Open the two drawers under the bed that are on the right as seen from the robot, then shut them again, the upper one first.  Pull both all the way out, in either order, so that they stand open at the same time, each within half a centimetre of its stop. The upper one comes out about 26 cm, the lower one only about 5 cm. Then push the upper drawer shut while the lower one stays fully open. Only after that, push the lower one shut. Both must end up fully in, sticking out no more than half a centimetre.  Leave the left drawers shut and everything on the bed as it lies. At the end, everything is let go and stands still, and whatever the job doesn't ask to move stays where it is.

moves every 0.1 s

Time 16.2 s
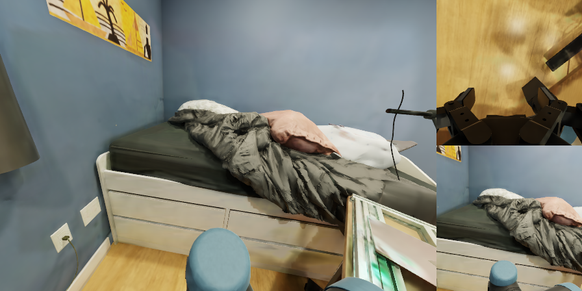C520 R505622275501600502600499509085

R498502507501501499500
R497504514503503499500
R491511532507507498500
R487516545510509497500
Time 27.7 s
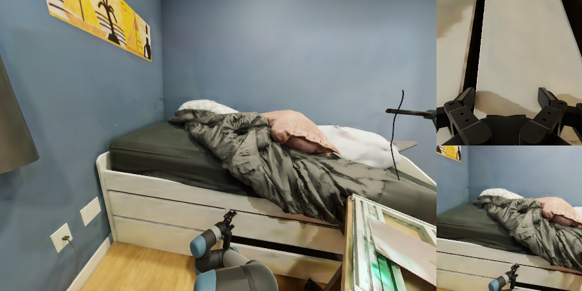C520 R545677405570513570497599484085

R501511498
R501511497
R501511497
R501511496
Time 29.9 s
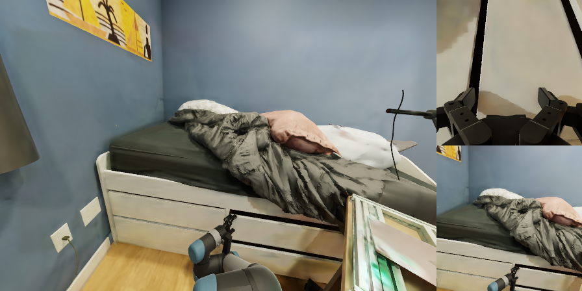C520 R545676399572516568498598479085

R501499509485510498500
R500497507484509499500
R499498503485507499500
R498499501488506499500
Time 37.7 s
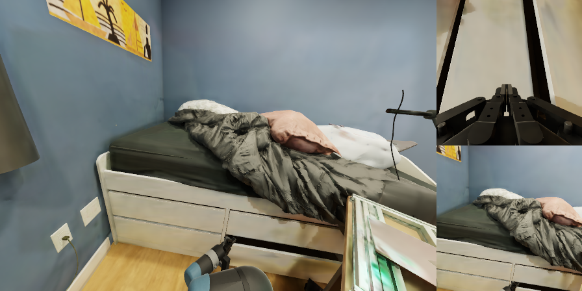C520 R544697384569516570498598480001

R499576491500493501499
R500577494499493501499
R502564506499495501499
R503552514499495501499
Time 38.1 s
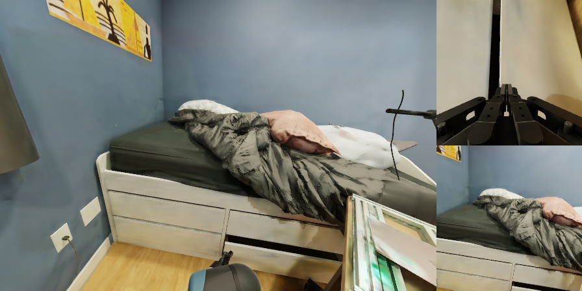C520 R544721383563517576498598479001

R503529520
R503515518
R502503514
R502503510
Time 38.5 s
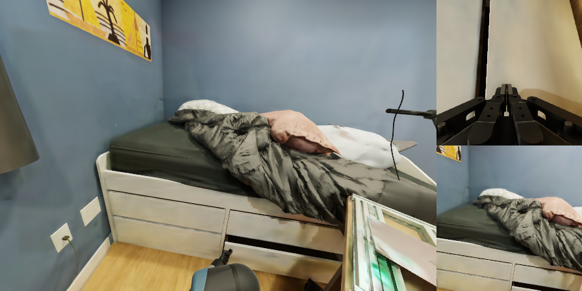C520 R544726389562517577498598479001

R502503510
R502504511
R503503514
R503503514
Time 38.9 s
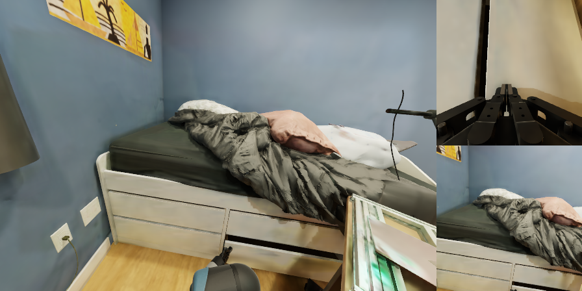C520 R545726393562517577498598480001

R503503517
R502503517
R502503518
R502503517
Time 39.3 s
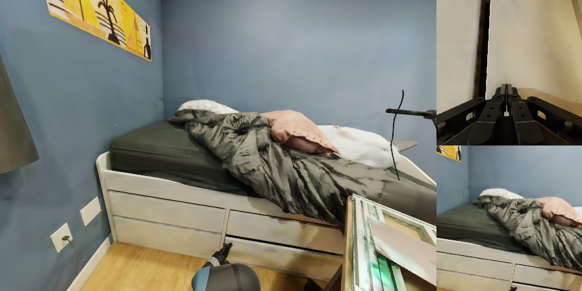C520 R545726399562517577498598479001

R502503513
R502503509
R502503504
R501503503
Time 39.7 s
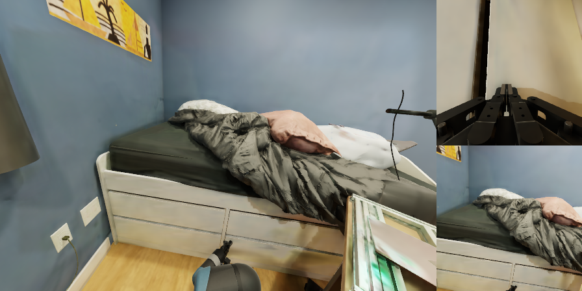C520 R546726402562517577498598479001

R501503499
R501503497
R501503496
R501502498
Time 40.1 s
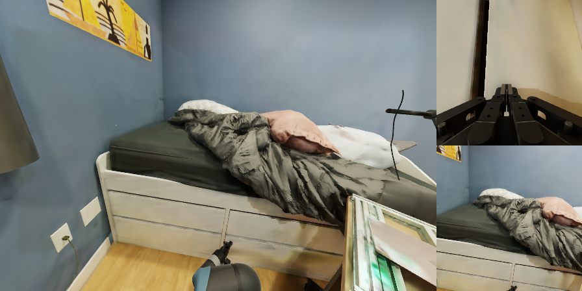C520 R546727402562518577498598479001

hold
hold
R498500497500500500540
R495498494500500500540
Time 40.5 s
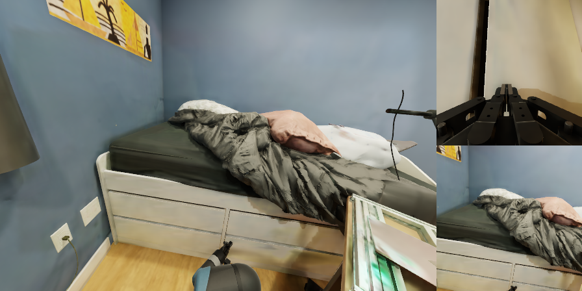C520 R546727401562518577498598479009

R488493485500500500540
R483489479500500500540
R478485473501500500540
R477484472501500500540
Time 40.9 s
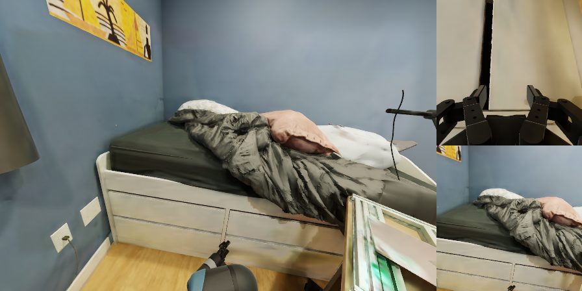C520 R540724394562518577498598479062

R477483472501500500530
R478484474500500500516
R484488481
R488491487
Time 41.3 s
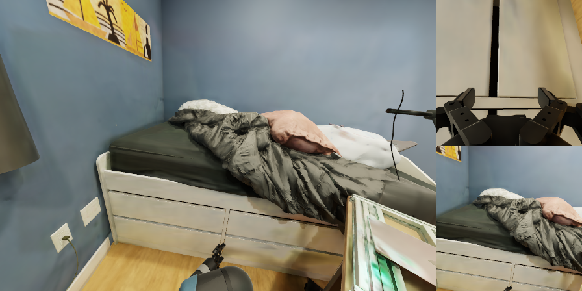C520 R533719385562518577498598479085

R495495494
R497497497
hold
R499498500
R499498500
R499498500
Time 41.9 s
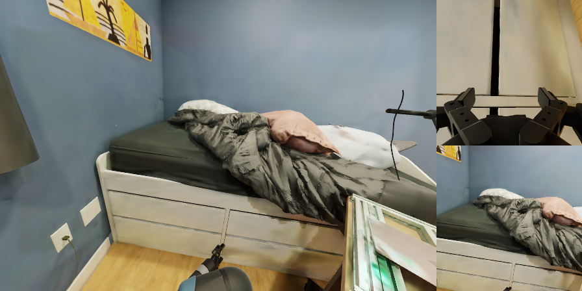C520 R532719384562517577498598479085

hold
hold
hold
hold
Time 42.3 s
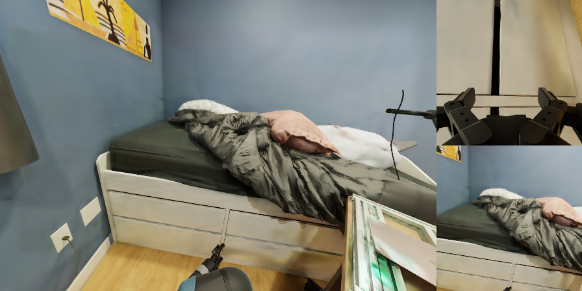C520 R532718384562517577498598479085

hold
hold
hold
hold
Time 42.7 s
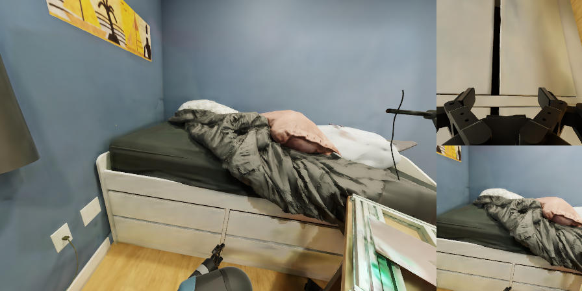C520 R532718384562517577498598479085

hold
hold
hold
hold
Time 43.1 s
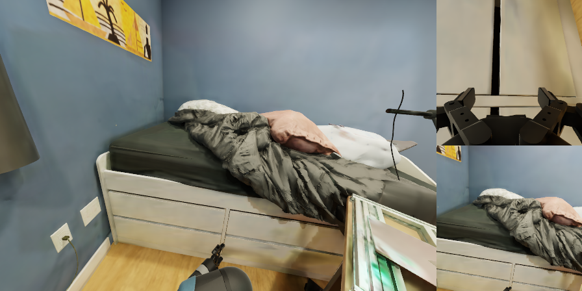C520 R532718384562517577498598479085

done
